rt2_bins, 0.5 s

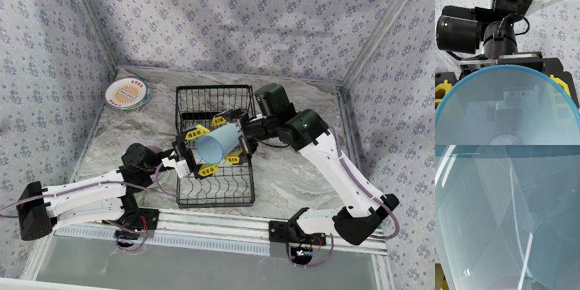R 159 -8 345, -2 83 -55, -68 -41 -60, 90. L 125 17 357, 21 -92 33, -65 -38 -65, 82. Camera -195 -22 947, 49 3 -87, 9 -100 1

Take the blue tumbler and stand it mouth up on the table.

0 129 99 148 128 127 127 7 125 136 127 150 106 130 67
